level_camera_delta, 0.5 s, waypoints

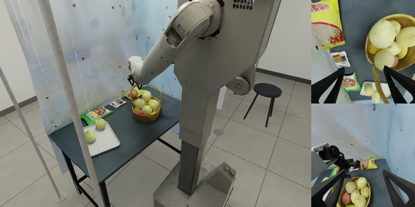R 49 596 1455, -74 34 57, 67 31 68, 89. L -157 809 1425, 1 100 0, 66 -1 -75, 89. Base. Camera 1003, 0 56 83, 100 0 0

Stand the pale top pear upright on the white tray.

R500500500 L554509497500491499501 B500500500
